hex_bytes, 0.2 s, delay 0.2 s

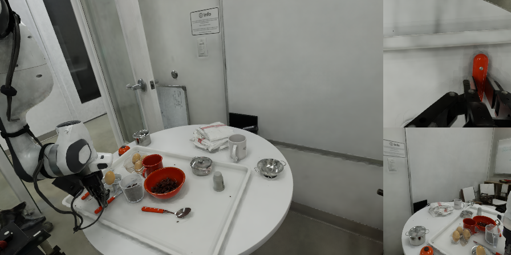R -417 563 596, 0 100 0, -85 0 53, 15. Camera 585, -6 43 90, 99 13 0

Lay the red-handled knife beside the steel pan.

8018017FC800800800F4B
